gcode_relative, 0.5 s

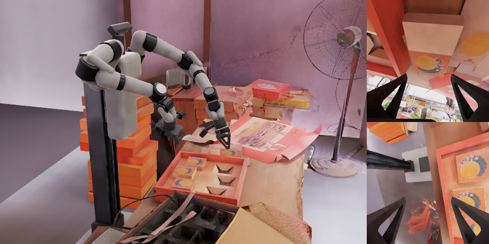R 308 -196 160, -22 32 -92, 96 -12 -27, 89. L 524 20 86, 38 -7 -92, -25 95 -17, 88. Camera 906 -1661 824, -32 88 -34, 94 34 0

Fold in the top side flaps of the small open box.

T2 G91 G1 X-2.6 Y0.7 Z-9.7 A0.3 B-0.5 C-0.4 S90.0
